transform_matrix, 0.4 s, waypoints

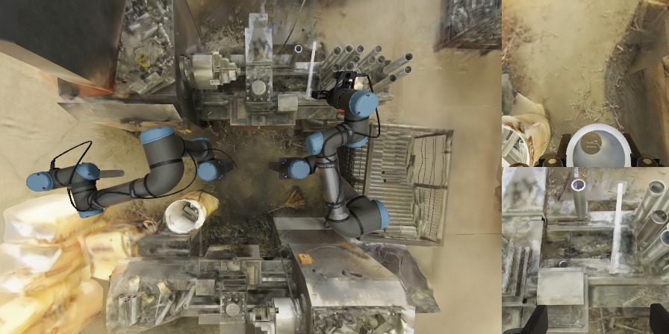R 380 -335 1344, 49 1 -87, 0 -100 -1, 87. L 3 877 1203, 2 22 -98, 100 -8 1, 46. Camera 64 28 2137, -4 -1 -100, -2 -100 1
right matrix: 0.869 0.001 0.494 0.380 -0.003 -1.000 0.008 -0.335 0.494 -0.008 -0.869 1.344; gripper: 0.087
left matrix: 0.075 0.997 0.024 0.003 0.972 -0.078 0.220 0.877 0.221 0.007 -0.975 1.203; gripper: 0.046

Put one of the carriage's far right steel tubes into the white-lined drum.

left matrix: -0.269 0.962 -0.037 -0.206 0.949 0.272 0.160 0.869 0.164 0.008 -0.986 1.036; gripper: 0.006
